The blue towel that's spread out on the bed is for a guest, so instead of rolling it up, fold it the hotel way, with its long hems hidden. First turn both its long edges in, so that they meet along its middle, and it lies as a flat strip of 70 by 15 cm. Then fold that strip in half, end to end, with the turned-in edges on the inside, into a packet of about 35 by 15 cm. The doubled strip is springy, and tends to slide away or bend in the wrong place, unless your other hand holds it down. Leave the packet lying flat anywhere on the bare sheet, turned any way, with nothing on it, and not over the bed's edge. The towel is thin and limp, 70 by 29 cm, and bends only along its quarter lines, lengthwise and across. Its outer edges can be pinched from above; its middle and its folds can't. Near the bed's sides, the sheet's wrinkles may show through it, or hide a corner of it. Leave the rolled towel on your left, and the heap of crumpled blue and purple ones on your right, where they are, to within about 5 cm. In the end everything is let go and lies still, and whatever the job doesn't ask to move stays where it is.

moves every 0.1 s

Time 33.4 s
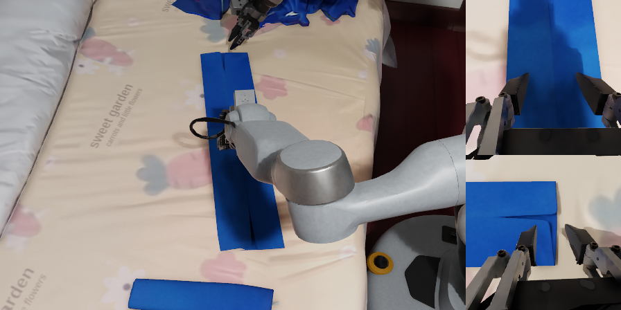C550 R505740562444582495489498599038e623648529 L508742463494582557600502508062e533636346

R498505499498503501500 L502499502
R498505499498504501500 L500500502500500499500
R498505499499503501500
R498504496
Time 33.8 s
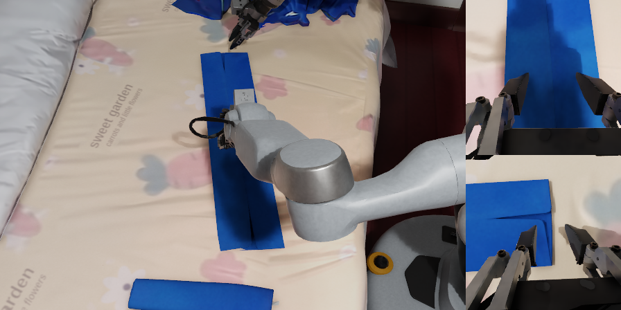C550 R505742564443582497493499600038e623649529 L509742464495582557600501507062e533636347

R497502494 Le499495502
R497501494 Le499495502
R497501493
R498501495
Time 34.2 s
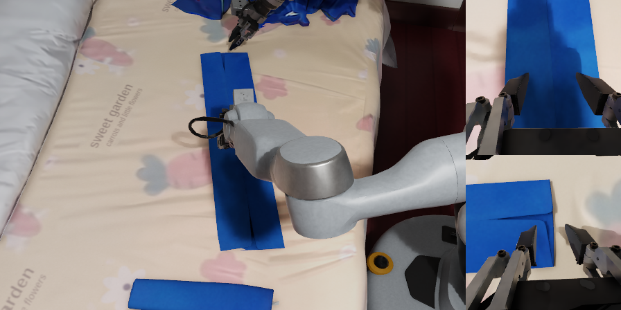C550 R505742563442582497493499600038e623650529 L509742464495582557600501507062e533635347

R498501496
R499500498
hold
hold
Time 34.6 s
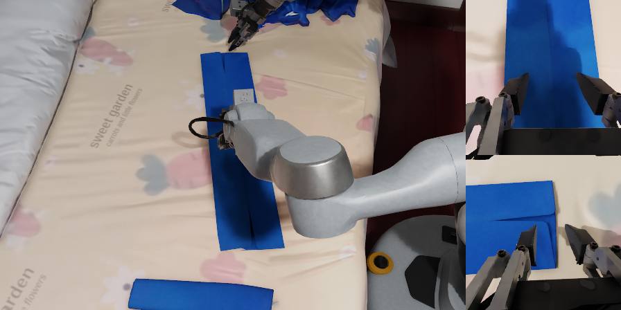C550 R504742563442582496493500600038e623650528 L509742464495582557600500507062e533635347

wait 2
R499502500 L500502500
R498504501 L500504500500499499500
R497506502 L501506500
R497505502500499499500 L502506499
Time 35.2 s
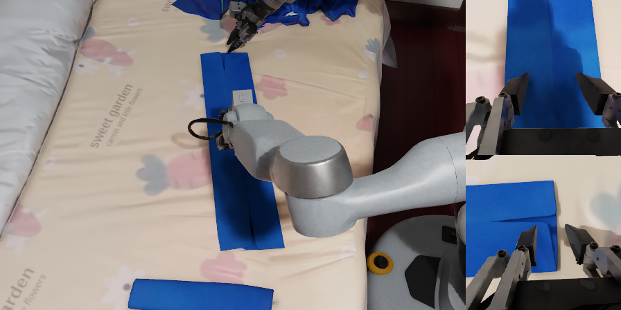C550 R503744562442582495492500600038e621651527 L508743464495582557600500508062e533635348

R497505503 L502506500500499500500
R496503504 L501506500
R497505504501499500500 L502507500
R497503503 L500506500500499500500
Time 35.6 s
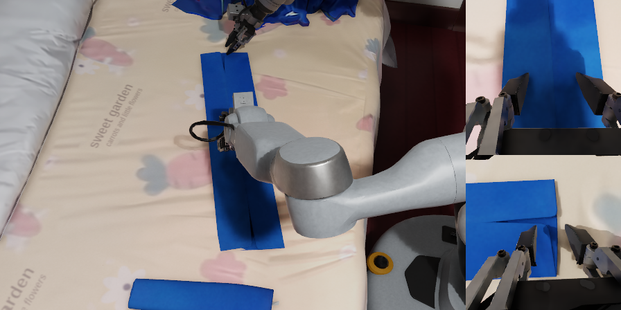C550 R502746563442582494491500600038e617651525 L508745464495582557600500509062e533636348

R499504503 L500507499
R500504503 L502507499
R500506501 L501508500
R500504501 L501506499
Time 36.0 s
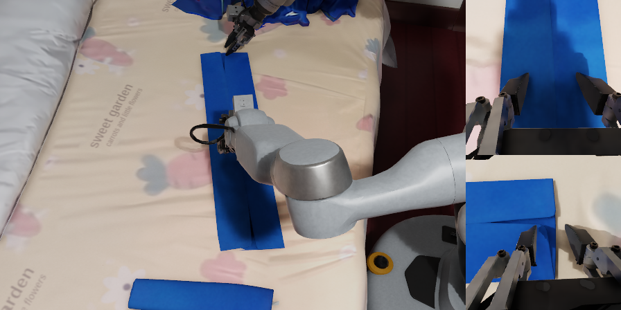C550 R502747563442581495491500600038e616651524 L508747464494582558600500510062e534638349

R501505501 L501506499
R501507501 L501507499
R501508500 L502509499
R501508500 L502509498
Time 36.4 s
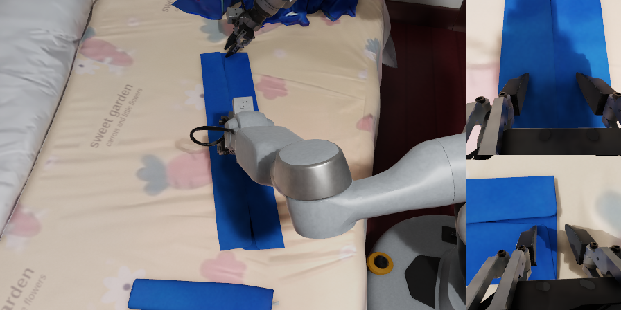C550 R501749563442581495491500600038e614652522 L508748464494581558600500510062e534639349

R502508501 L502510498
R500500500500500500500 L500500500
R500500500 L500500500500500500500
L501500500
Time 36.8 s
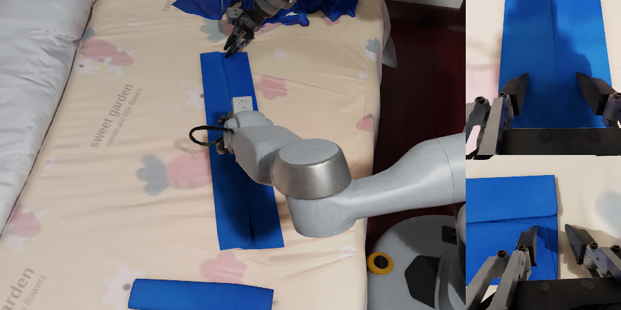C550 R501749563441581495491500600038e613652522 L508748465494581558600500510063e534639350

hold
L501501498
L500502498
L500502498
R500501500500500500461 L500501499
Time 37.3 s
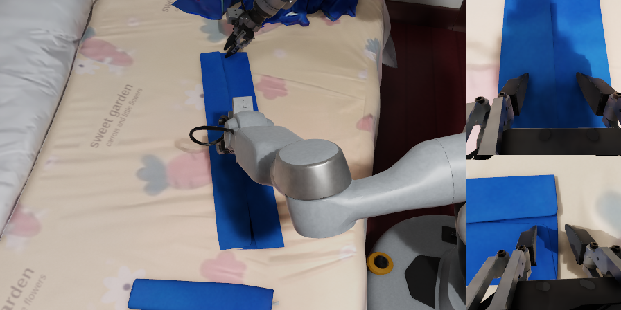C550 R501749563441581494491500600033e613652522 L508748465494581558600500510063e534639349

R500501500500500500461 L500501499
R502501503501500500474
R503501502500500500486
R502501502500500500486
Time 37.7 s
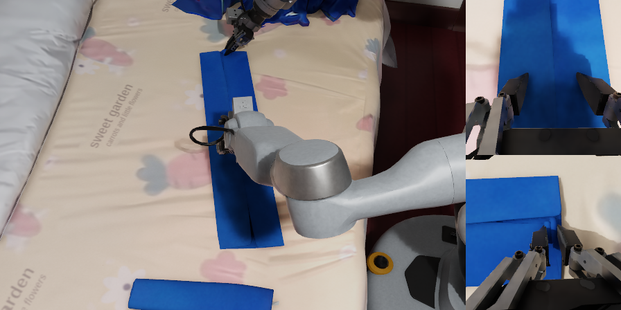C550 R501749563441581494490500600015e613652521 L508748465494581558600500510063e534639349

R501501502500500500486
hold
L500502500
L500503501
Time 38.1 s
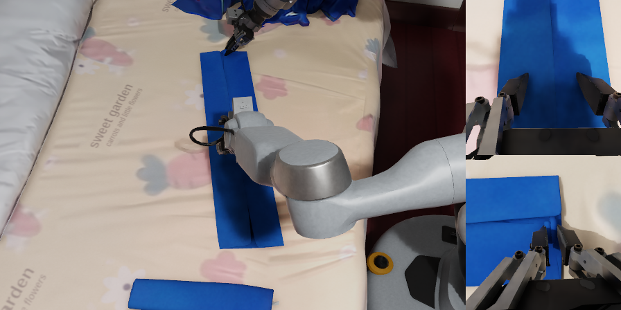C550 R501749563441581494490500600015e613653521 L508748465494581558600500510063e534639349

L500503501
R500500500 L500500500
L500500500
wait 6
R500489500502500500490
R500479499505500501490
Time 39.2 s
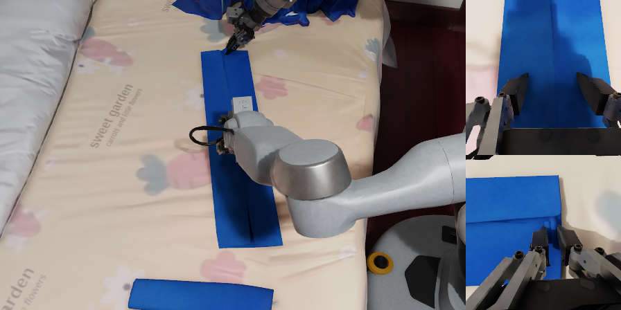C550 R502748564442581497491498600015e616652524 L508748465494581558600500510063e534639350

R498467496507499502490
R497461493507499502490
R495468492505499502490
R494468489504498503491
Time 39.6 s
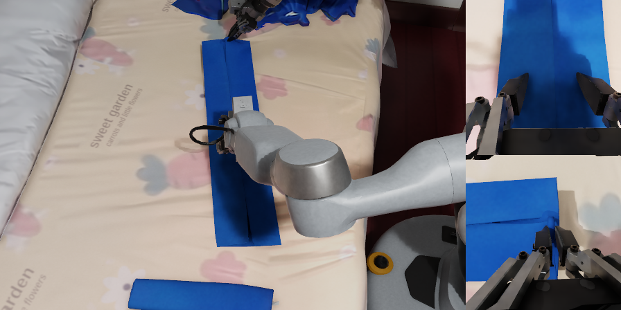C550 R503738564442581504492489599010e626648531 L508748465494581558600500510063e534639350

R494463486505499503491
R495457487505499502491
R493470487502498502491
R493471488503498503491
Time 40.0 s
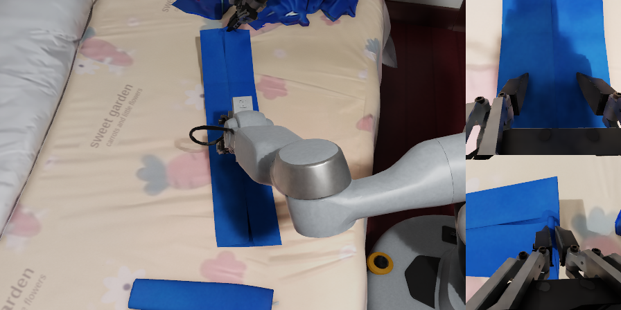C550 R502726560441580509491482598010e632645534 L508748465494581558600500510063e534639350

R497467488504500502491
R496459483504499502491e509482509
R494470486502498502491e504482507
R496472486503498502491
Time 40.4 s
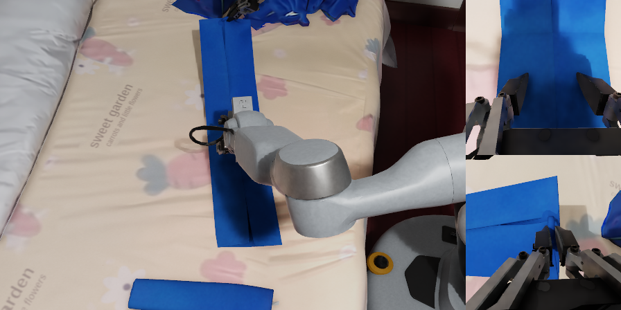C550 R502715557440579514491477597010e635639537 L508748465494581558600500510063e534639350

R499469483503500501491
R498461478503499502491
R497473486503498501491
R498477484502498501491e498471503
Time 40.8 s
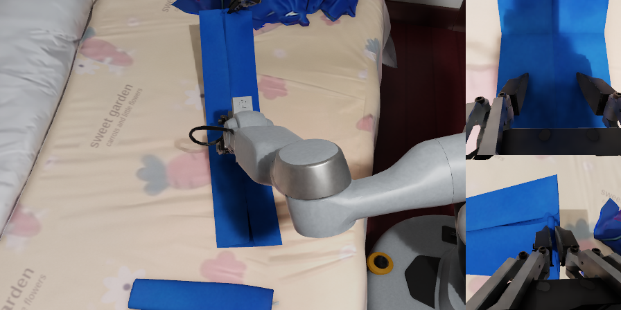C550 R503704551440578517492472596010e636625540 L508748465494581558600500510063e534639350

R499472480502499501491
R499465475503498501491
R499476482
R499477482
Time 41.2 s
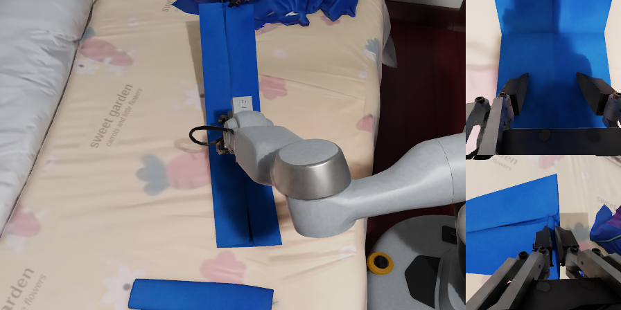C550 R504694544440578519491470595010e636614540 L508748465494581558600500510063e534639350

R500475477e497468497
R498468471
R498478480
R499479479
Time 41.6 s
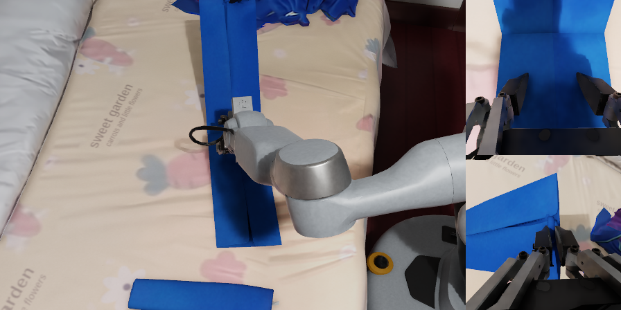C550 R505686536440578519491470595010e635604539 L508748465494581558600500510063e534639350

R500476474499500501491e497473494
R498471467498499501491
R498480478
R499481478498499501491
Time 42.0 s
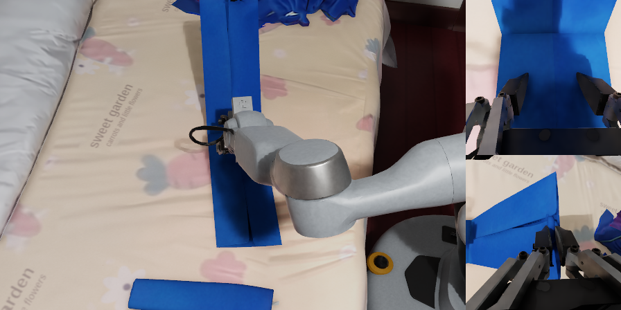C550 R505679527440578517492472596010e634596537 L508748465494581558600500510063e534639350

R500479472497499501491e498478493
R499475465496498501491e497475492
R499482477
R499483477498500501491
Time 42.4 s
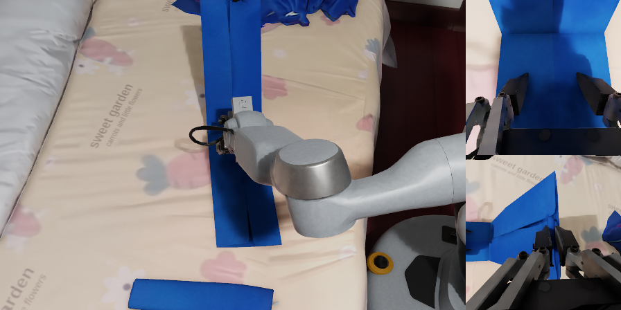C550 R506673517441579514491477597010e633589535 L508748465494581558600500510063e534639350

R500481470496500501491
R499477461495498501491e496476490
R499483475497499501491e497474489
R499483478498499501491 L500493495
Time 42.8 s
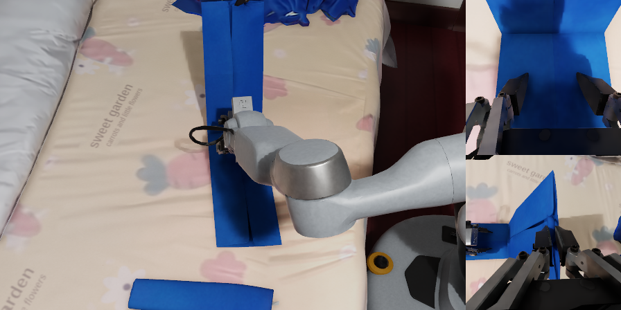C550 R508668506441581509491483598010e632583532 L508748465494581558600500510063e534639349

R500480473496500501491 L500485490
R499476464495499502491 L498480488
R499482474497499502491e498476487 L500485495
R500485473497499501491e496472484 L499484491502500500504
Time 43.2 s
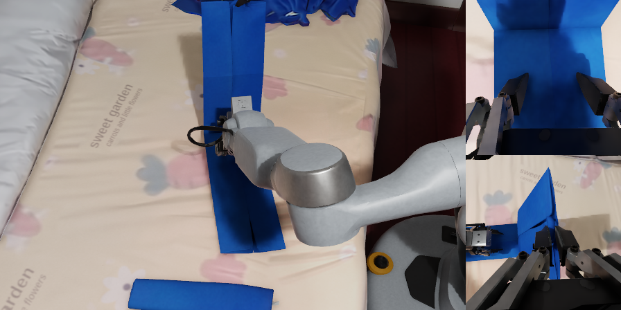C550 R508662495441580504491488599010e631577529 L508744459494582558599500510063e534635343

R502486470497499500491 L499480484
R502484464496499500491 L494476479501499501500
R500488474497499501491e497481487 L499482491
R500490472497499501491e495479484 L499484489501499500506
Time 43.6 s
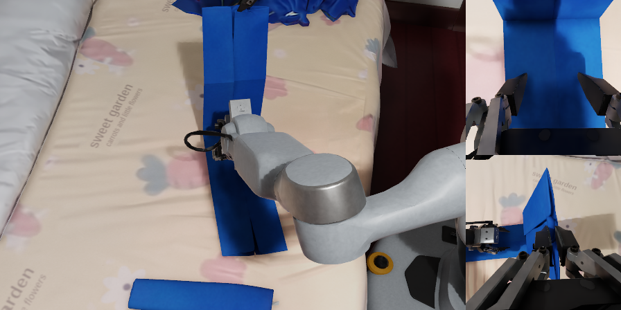C550 R509658484441581500491493599010e629570524 L506738451493581558599500511067e535631335

R503495468497500500491 L497483480502498500506
R503495461497499500491 L493480474502497501500
R502495472 L498485487
R501497472498499501491 L498485488501500500506
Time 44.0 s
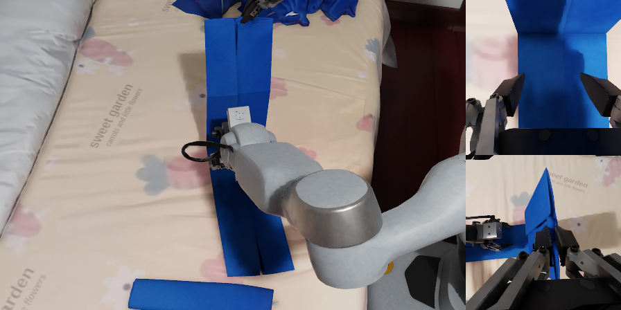C550 R510658473442581498491496600010e626566520 L505733442492581558599500515073e537627325

R501500466497500501491e490489486 L496484479501499500506
R503502457496499501491e487490484 L491483472501497501500
R503500473 L497487485
R503502474498499500491 L497487486502500501506
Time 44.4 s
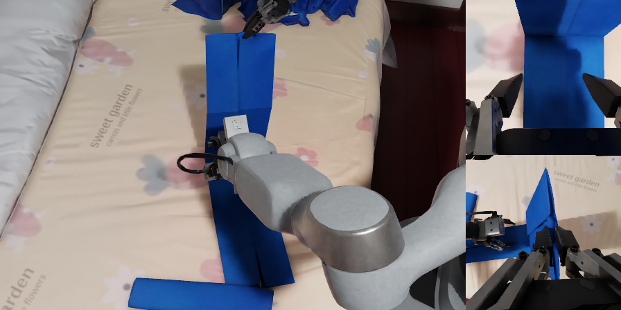C550 R511659462441581495492500600010e621564516 L503730432490581558598500517078e541624317

R502505466497499500491 L496486479502499501506
R504508459497498500491 L492485472501497501500
R503505473e487509499 L496487486
R503507473497499500491e486514502 L496487486502500501505
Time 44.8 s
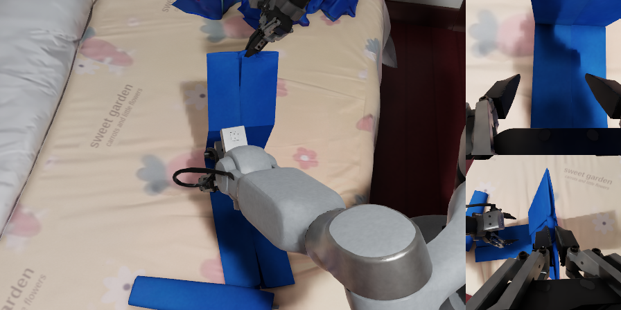C550 R512662451442581493491502600010e615565513 L501726422488581558598500520084e545622309

R503510466496500500491 L495487478502499501505
R505513460496499500491 L491486471501497501500
R503507472e485515500 L495488486
R503509475498499500491e483521503 L495488486501499501506e512502486
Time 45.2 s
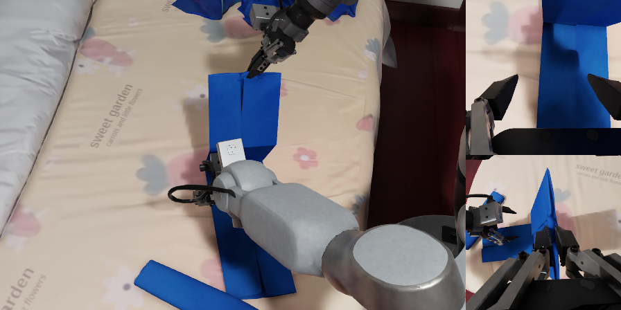C550 R513667441442581490491505599010e609569512 L499723412486580558597500523088e550620302

R503513469496500500491 L495488478501499500506e517502481
R505517462496499499491 L492488471502497500500
R504511475e484519497 L494491484
R502512477497499500491e483525501 L493489484501499502505
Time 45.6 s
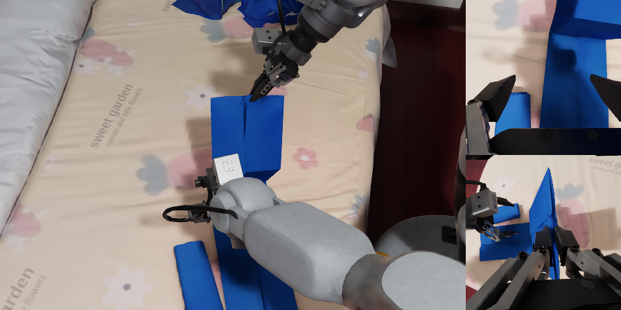C550 R514672430443581488490508599010e602576510 L497721402485580558597499526093e556620295

R502517472496500500491 L493487479501499502505
R504522467496500500491 L491487471501498501500
R502513477e484524496 L494490484
R501514480e485531499 L491490483502498501500
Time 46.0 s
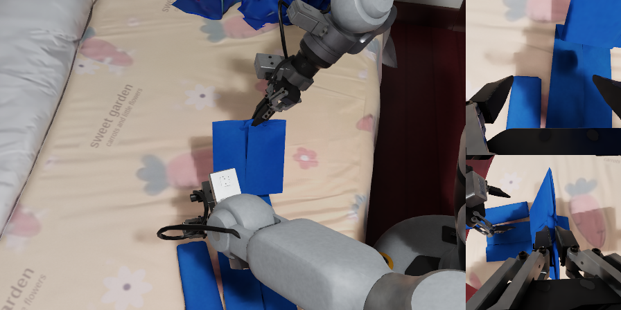C550 R515681421442580485491512599010e594586508 L495718391484580558596499527097e563619289

R501519475496500500491 L492489477
R503525470496499499491 L489488469501497502500
R502516481 L491490483
R501517483498500500491e489528495 L492490483501499501500
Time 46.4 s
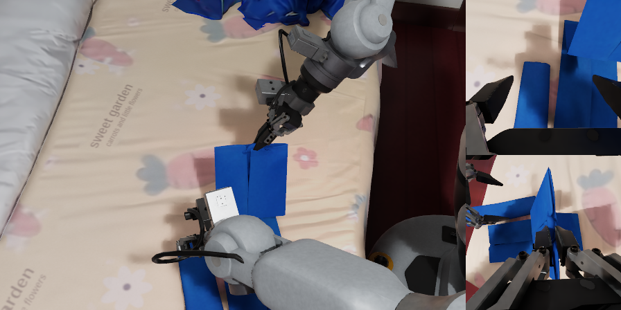C550 R515689413443580483490514598010e588596505 L493716381482580558595499530097e569619284

R500522480497501501491e488537495 L492489477501499501500
R504530473496500499491 L487489468501497502500e519505488
R502517481497500499491 L492491482e512505493
R500519486e494525495 L492492482501498501500
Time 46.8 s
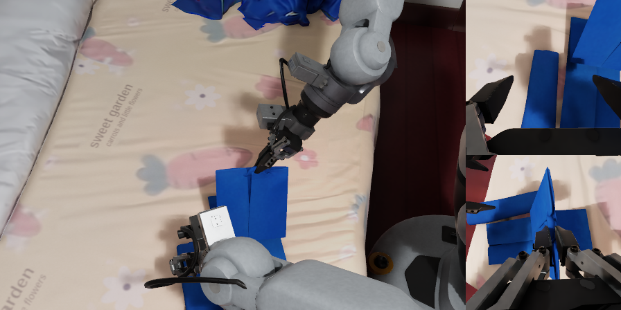C550 R516699406443580481490517598010e584607502 L491714370481579558594499533097e575620281

R499525484497500500491e494534494 L493491476501498501500
R504532479496500499491 L488489468501497501500
R501519486 L490490482
R501521488e498528495 L492492495
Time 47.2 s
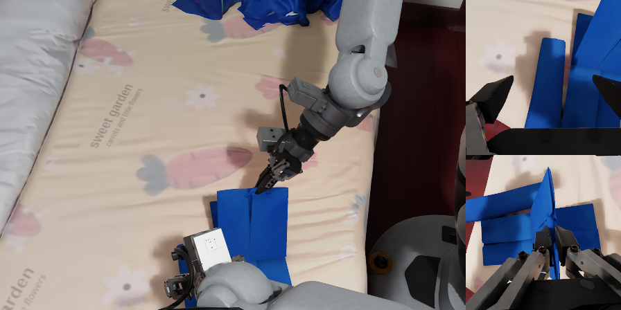C550 R516709400443579479490519598010e581618499 L489713360480579557593498535097e578620279

R499527487497500500491e500537495 L496493502
R504535484496500499491 L496494503
R502522489 L496494503
R501523492e503528496 L496494503
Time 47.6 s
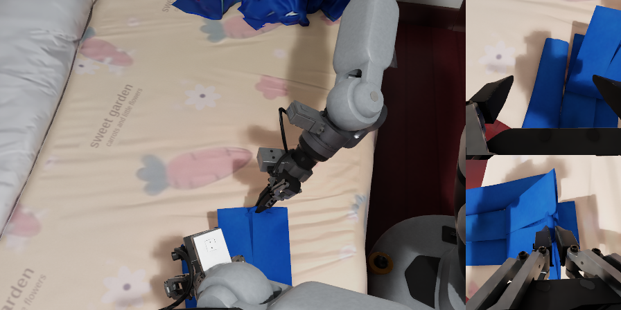C550 R517720396443578476490522597010e581630497 L489713361480579558594498535097e578620279

R498528492498501500491e506537496 L496494503
R503534491497501498491 L497496502
R500521492 L498497502
R499517495e506522497 L499498501
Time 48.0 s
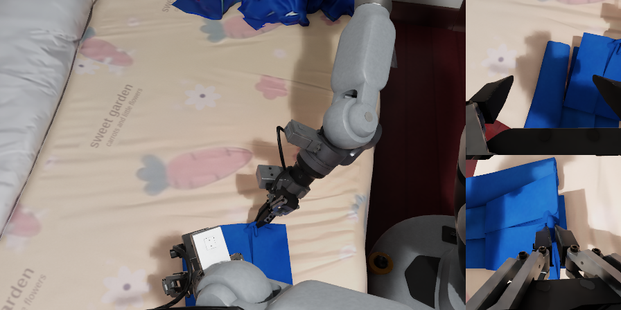C550 R517731394443578475490523597010e583641495 L488711361479579558594499535097e578620279

R498517496498500500491e509525499
R501518497
R498512499
R498509498
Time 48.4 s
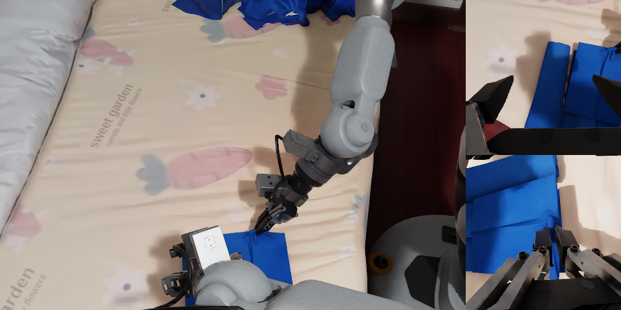C550 R517737394444579474490525596010e586648495 L488711361479579558594499535097e578620279

R499507497e507517499
R499506496e509518500
R499505497
R497504499498501500491
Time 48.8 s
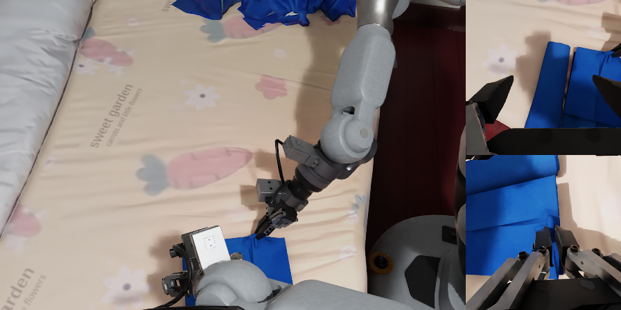C550 R517740393444579474490525596010e588652494 L488711361479579558594499535097e578620279

R498504498
R498504499
R498502499e505509500
R498500499e505508500
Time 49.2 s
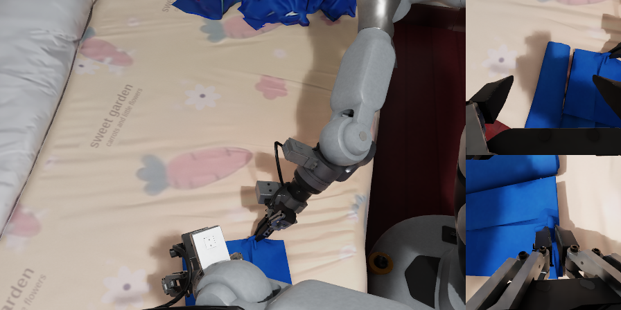C550 R517742393444578474490525596010e589655494 L488711361479579558594499535097e578620279

R499498498
R498497499
R498498499
R498498499
R498498499
hold
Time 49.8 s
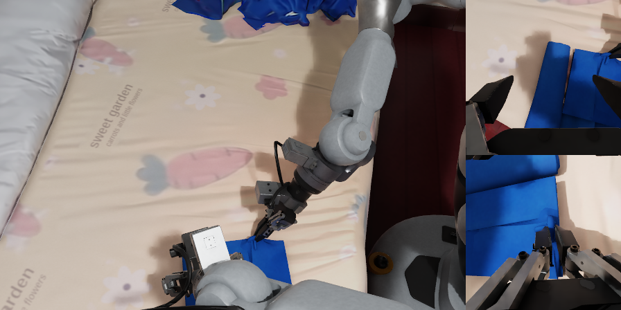C550 R517742393444578473491526596010e590656494 L488711361479579558594499535097e578620279

hold
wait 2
R500499499500500500515
R500499499500500500515
R500497500500500500522
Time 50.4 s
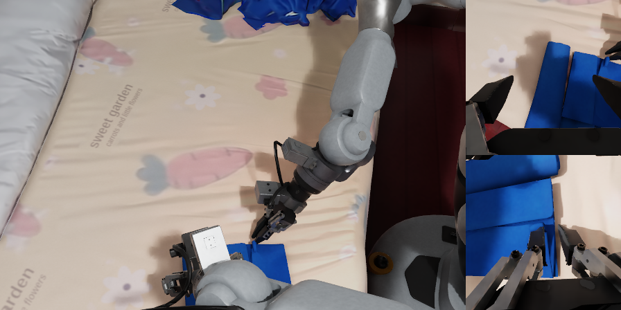C550 R517742393444578474491526596023e590656494 L488711361479579558594499535097e578620279

R500495500500500500514
R501485501500500500508e506504506
R502477504e508503510
R504470508499500500517
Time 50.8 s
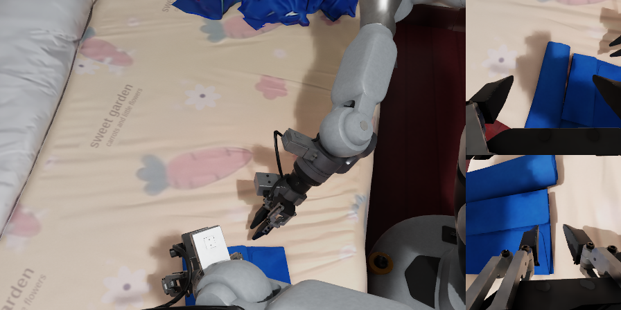C550 R517735395443578474492526596036e591655497 L488711361479579558594499535097e578620279

R506466513499499500517
R505461521500499501535
R505460527500499501527e515489529
R507462530500499500540e520491531
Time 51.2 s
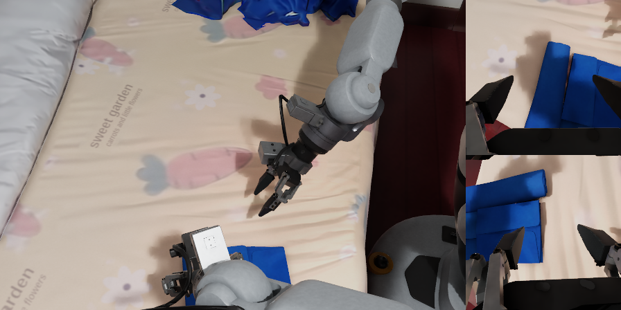C550 R519721405443578474491526596075e595650507 L488711361479579558594499535097e578620279

R507463532499500500529
R505477518499500501518
R502491505500500501505
R503500498
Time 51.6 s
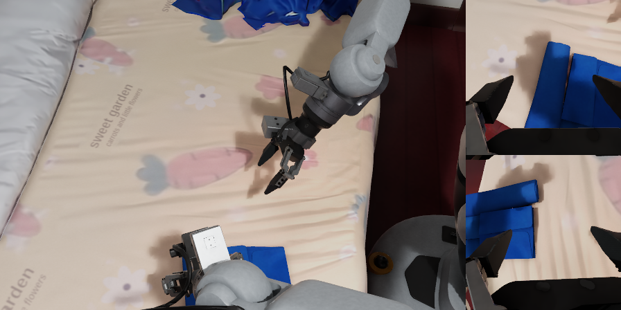C550 R520713411443578474491526596098e600647514 L488711361479579558594499535097e578620279

R502501499
R502501499
R502501499
R502501499
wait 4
R506502514501495501493 L505503505499494499492
R511505527501490502493 L509506511499489499492
R509505534502492503495 L514505514500490498494
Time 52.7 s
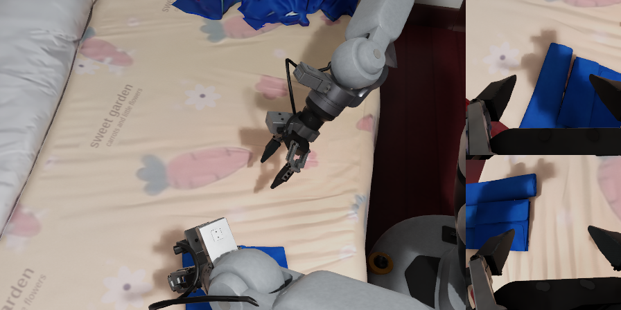C550 R523715417444577469482525595092e606645520 L489712364473579555589499545091e580620278

R510504532501492503492 L515507512499490497490
R513504531501490503493e534491527 L514508512499488498491
R510505533502492502495e531491523 L514508512499490498494
R511505530501491502491 L516509512499490497490
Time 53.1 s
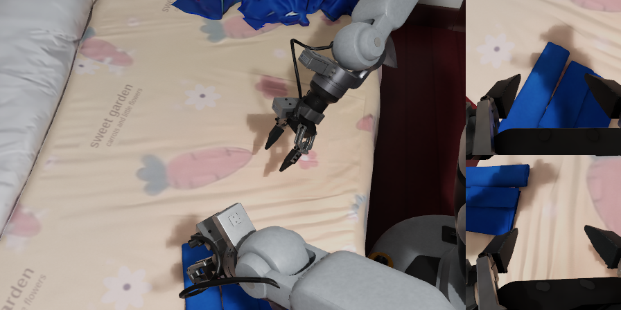C550 R528716429446575462467523592084e619640530 L494714368467581548580498559080e581620277

R512505533501490503492 L514509512499488497491
R510506534502492503495 L515508513499490497494
R510506532502492502492 L515509513499490498490
R511506534501490502493 L514510512499488498491
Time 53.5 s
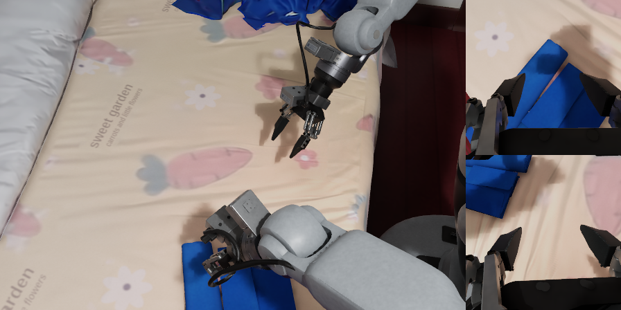C550 R533718438449574456455520587076e629636536 L497717371461582541570497571071e579620278

R507506535502492503495 L515509512499490497494
R507506536502493503491 L514509512499490497490
R510505535501491503492 L513510512499489498491
R508506536502493503495 L514510512499490498494
